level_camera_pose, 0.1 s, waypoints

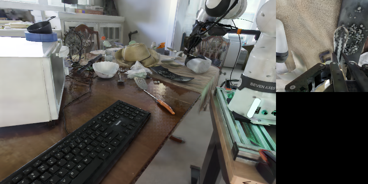R 278 151 900, -23 93 27, -78 -1 -63, 13. Camera 308, 3 41 91, 100 -7 0
R569538475477593527422499437013

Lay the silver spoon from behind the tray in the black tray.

R564544469478594527423501436000
